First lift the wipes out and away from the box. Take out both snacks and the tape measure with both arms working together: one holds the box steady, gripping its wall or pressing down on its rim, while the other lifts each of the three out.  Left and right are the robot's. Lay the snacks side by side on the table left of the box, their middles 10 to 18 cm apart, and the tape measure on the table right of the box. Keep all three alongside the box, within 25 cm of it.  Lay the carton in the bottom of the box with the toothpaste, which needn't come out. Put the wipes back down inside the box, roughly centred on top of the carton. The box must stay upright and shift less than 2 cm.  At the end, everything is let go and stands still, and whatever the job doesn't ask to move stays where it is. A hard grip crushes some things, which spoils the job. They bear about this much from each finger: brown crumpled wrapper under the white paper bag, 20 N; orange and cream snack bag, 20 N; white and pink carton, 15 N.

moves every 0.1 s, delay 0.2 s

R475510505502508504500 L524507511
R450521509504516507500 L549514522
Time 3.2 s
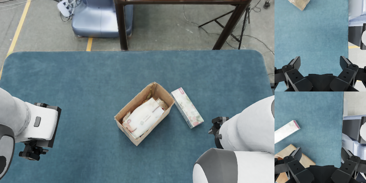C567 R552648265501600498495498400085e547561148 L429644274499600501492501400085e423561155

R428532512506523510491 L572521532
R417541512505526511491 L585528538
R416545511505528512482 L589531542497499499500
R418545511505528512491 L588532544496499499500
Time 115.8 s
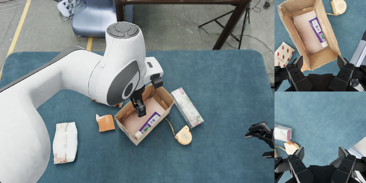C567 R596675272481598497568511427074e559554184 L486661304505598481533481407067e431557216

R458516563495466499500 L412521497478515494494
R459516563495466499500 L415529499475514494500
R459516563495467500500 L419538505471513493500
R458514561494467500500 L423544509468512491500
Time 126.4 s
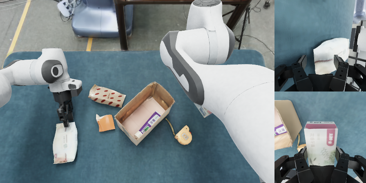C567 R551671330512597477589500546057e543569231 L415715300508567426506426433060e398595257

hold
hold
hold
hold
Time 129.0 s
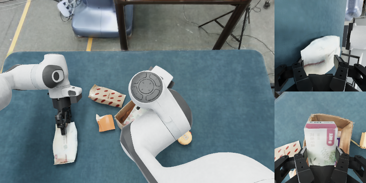C567 R507676314507596527580511441057e541556205 L414713290505559419505419442060e398594256

R498540498502503503500 L508497508492496498489
R498534497502504503500 L508497510492496498471
R498530498502504503500 L508497510493496498481
R498525497502503503500 L509498509494496498460
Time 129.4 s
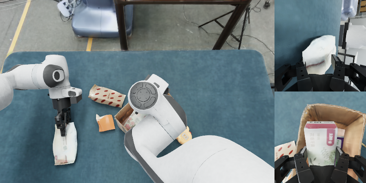C567 R506690314507596527580511441057e538560214 L414713289506554416505416446040e398596258

R498521498502503503500 L509498507495496498467
R498513498502503503500 L509499507496496498472
R499507498502503503500 L509500506497496498475
R498502499502503502500 L509500506497496498476
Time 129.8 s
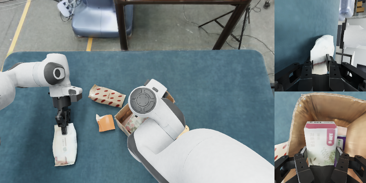C567 R505696314507596527580511441057e537561218 L414712290506552415505414448025e398599259

R498500499502503502500 L507500506498497499476
R499500499502503502500 L505500505
R499500499502503502500 L503500504
R499500499502503502500 L502499502
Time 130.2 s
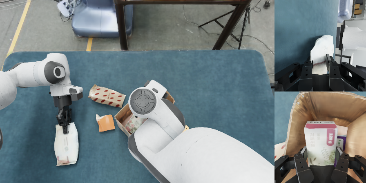C567 R505696314507596527579511440057e536562218 L416712291509550414504413450025e398600260

R499501498
R499502496
R500502496
R501501496
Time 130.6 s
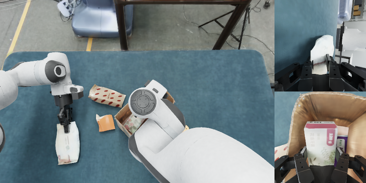C567 R505696314506596529578513439057e536562218 L416712292509550414505413451024e398601260

R501500498
hold
hold
hold
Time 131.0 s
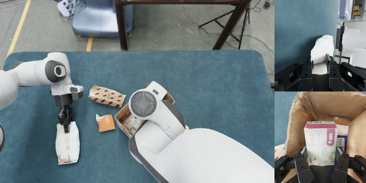C567 R505696314506596528578514438057e536562218 L416712292509550414505413451024e399600260

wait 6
R501499499500499500506 L499485498503500500490
R501499499500499500506 L499471497507500500490
R501499499500499500506 L500457496510500501490
L500448495511500500490
R500487496 L504437497513503500490
R500476492 L509432500515507500490
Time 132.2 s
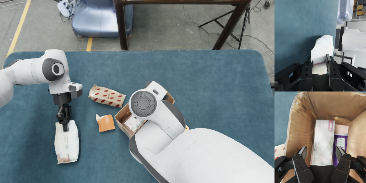C567 R505696314506596529578514438063e536562218 L417704292509556417506417445024e400592255

R499463488 L517426506517512499490
R499455483 L524421512518516498490
R500452479 L528419515519518497490
R502451477 L529418517519519497490
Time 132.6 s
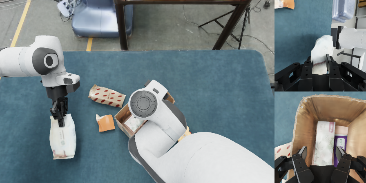C567 R504689313506595531578515439063e538559212 L421683295502568427502427432024e405576243

R516450472 L534423517517520497490
R530449468 L540428517516521497490
R548450464497501501500 L552444514511521497490
R560451460497501501500 L562457514508521497490
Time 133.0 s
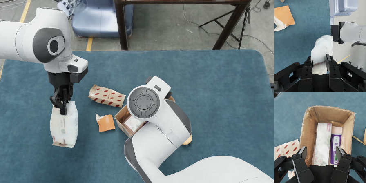C567 R507674308507595531578514439063e544555198 L432659301490581443487442420024e415565231

R571457458495504503500 L571473513504520496490
R575464456493506504500 L574483512501519496490
R579475457489510506500 L574490513499519497490
R580484458487513507500 L574493516498518498490
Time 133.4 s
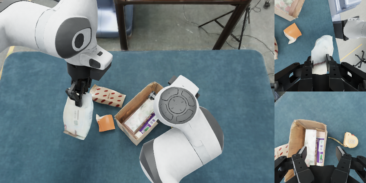C567 R528660299508596528576512436063e553553180 L453648303481587454469451419024e423562227

R580491461485515509500 L573495520498518499490
R579494463484516509500 L574496522499517499490
R578496465484516510500 L575496523499516499490
R577494468484517510500 L576496523499516500490
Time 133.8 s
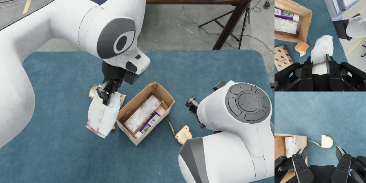C567 R555656287508599514564506423063e559555167 L477645303474588460453452426024e429566233

R550493480489511508500 L576495523499516500490
R524492492493506506500 L577495523499515500490
R501494501496501505500 L554498521499509500490
R490496504497499504500 L529502519498504500490
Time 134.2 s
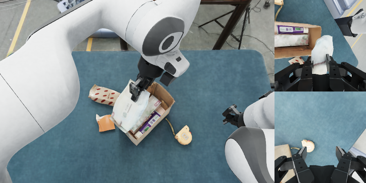C567 R577656278504600503551500414063e560556164 L501643306468589467439454435024e438574243

R490496504497499504500 L506504518
R490496505497499504500 L492503518
R493497505498499503500 L489501517
R496498505 L491500513
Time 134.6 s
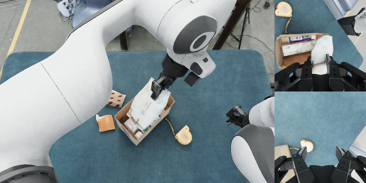C567 R575655278501600501551500414063e560556164 L510644307468589467436454438024e446581248

R500501504 L495500510
R501503502 L499501507
R501503501 L502500504
L503499501
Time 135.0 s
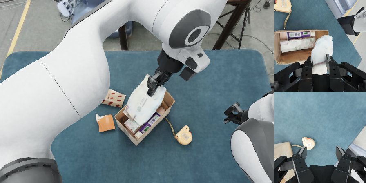C567 R574654279500600500552500414063e560556165 L507644310467588466438453438024e446583250

L503498499
L502498498
L500498499
hold
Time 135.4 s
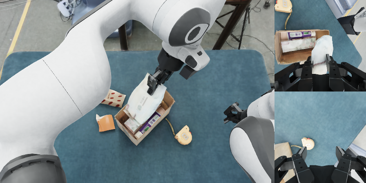C567 R574655279500600499552499414063e559555166 L508644311467588466437453438024e447585251

L498500500
L498500500
L498500500
L498500500
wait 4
L497518500499499502490
L496535501498498503490
L496552501497498504490
L498564502497497503490
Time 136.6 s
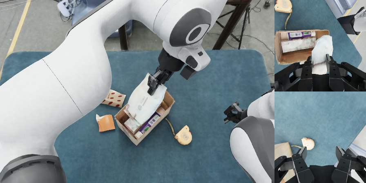C567 R574655279500600500552500414063e559555166 L507647311465587465438451439024e447586252

L501567502497496503490
L502564501497496502490
L502557500498496502490
L503551500499497502490
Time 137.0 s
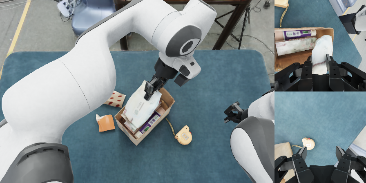C567 R574654280500600500552500414063e560556166 L505663311463584461440446441024e447590255

L504544499501497502490
L505538499501497502490
L505532498502497501490
L504528498502498501490
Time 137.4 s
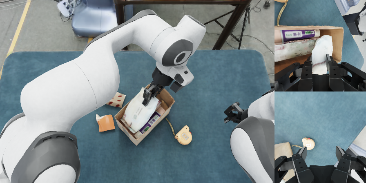C567 R574654279500600500552500414063e560556166 L504676311462582458441443442024e447595258

L504526498503498501490
L503526498503498501490
L504520498503497500490
L504514498502497500490
